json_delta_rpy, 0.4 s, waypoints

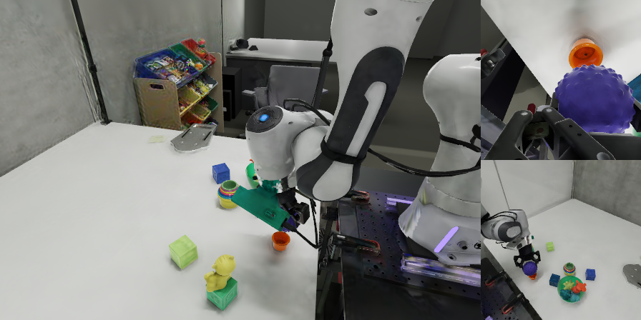R 344 5 117, -16 -30 -94, 88 -48 0, 74. Camera 326 550 640, 21 -81 -54, -97 -26 0

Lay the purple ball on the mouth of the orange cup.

{"arm": {"position": {"x": 5.8, "y": 2.1, "z": -23.0}, "rotation": {"roll": -0.1, "pitch": 0.1, "yaw": -1.0}, "grip": 0.39}}
